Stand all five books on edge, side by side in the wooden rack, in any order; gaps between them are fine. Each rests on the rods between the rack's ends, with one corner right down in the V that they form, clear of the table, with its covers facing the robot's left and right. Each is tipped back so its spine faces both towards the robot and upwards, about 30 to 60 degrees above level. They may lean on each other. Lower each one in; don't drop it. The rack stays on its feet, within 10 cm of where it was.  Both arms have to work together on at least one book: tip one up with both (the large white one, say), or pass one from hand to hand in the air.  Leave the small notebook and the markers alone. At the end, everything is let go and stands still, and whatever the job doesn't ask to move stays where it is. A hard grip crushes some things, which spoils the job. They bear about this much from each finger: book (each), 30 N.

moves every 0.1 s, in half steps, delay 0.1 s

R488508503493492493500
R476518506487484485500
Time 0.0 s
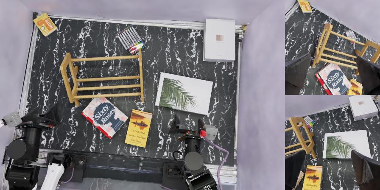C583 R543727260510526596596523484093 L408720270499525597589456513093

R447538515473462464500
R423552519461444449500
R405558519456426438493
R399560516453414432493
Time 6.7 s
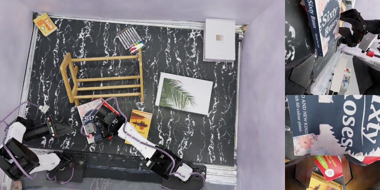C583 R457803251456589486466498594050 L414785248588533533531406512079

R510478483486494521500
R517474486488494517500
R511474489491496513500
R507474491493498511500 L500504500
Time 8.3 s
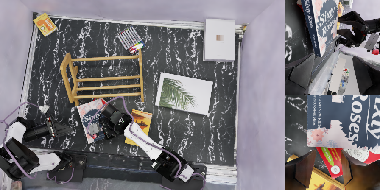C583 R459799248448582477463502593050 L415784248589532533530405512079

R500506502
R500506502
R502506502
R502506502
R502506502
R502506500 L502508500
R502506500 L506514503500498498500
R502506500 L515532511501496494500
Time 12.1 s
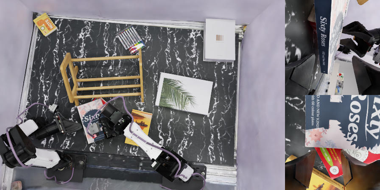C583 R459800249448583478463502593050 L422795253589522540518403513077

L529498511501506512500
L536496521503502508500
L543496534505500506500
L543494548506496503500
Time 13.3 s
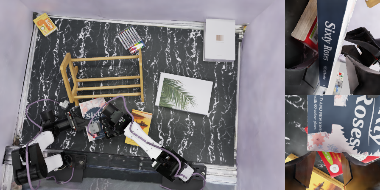C583 R460800249449583479464502593050 L434797256588530536524405519048

R506478501 L495470515514502499470
R513464505 L495470515514504497481
R523446508 L493462511516504497479
R531428513501498506500 L493458507512502499482
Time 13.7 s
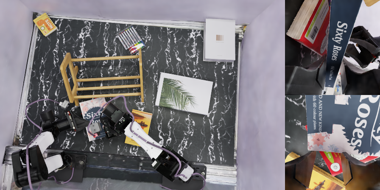C583 R462800249451584478464504593050 L434796256589529536524405517025

R525422514503498508500 L489436495512502499476
R511418513505496512500 L488424483508500497477
R499426508507496513500 L491428485508502497478
R492440503505496514500 L493430485510504495478
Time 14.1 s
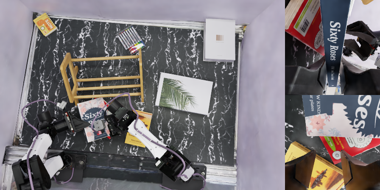C583 R467797251452585477465506594050 L433791254588531537526405517022

R492448503505496512500 L497432484509506493490
R490452503505496512500 L495432490511504491490
R490450505505498512500 L495432492515504493490
R489450507507498511500 L498436496515504491490
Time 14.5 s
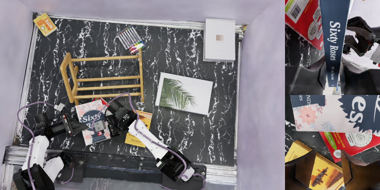C583 R467796250453585476464506593050 L432786251588533535527406519022

R489454507507498511500 L498440500517502490490
R491466507505498510500 L498444502517502490490
R496486502 L496442504517502492490
L497440506519502492490
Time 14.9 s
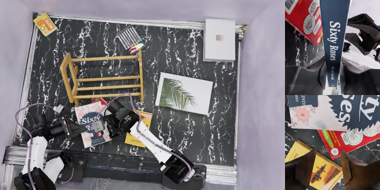C583 R466789251448582478463501593050 L432784248588533534527406520022

R502510498 L497442508519500492490
R502510498 L499448508517500490490
R502510498 L499454510517500490490
R502510500 L497456514517500490490
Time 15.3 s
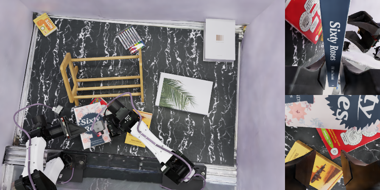C583 R466789251447582478463501593050 L432781247588533534528406519022

R502510498 L498458516517500490490
R502510500 L498458518517498490490
R502510500 L498460518517498490490
R502510500 L500462516515498491490
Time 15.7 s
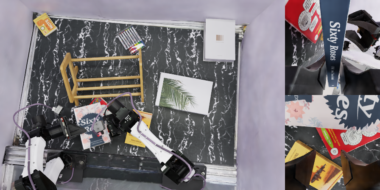C583 R466789251447582478463501593050 L432780247588533534528406518022

R502510500 L501466512513500489490
R502508500 L505472508509500489490
R502508500 L504478504507500489490
R502508500 L504486502503500492490
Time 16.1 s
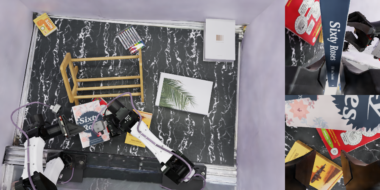C583 R466789251447582478463501593050 L431778249588530536527405513022

R500508500 L502490500501500494490
R500506500 L502496500
hold
hold
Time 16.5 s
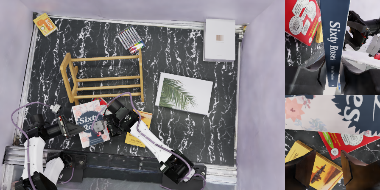C583 R466790251448582478463502593050 L431776249589527536524404512022

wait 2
R503502510505496493500 L496500504505502508490
R506504520513494487500 L495498511511504515490
R514510543525482469505 L486488525527506534490
R518508567538472454505 L479482536539510553490
